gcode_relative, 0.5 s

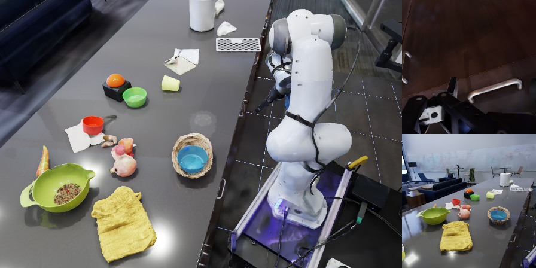R 319 -434 -58, 48 15 -86, -1 99 17, 84. Camera -40 652 928, 38 -56 -73, -83 -56 0

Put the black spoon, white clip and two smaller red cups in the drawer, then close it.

M2
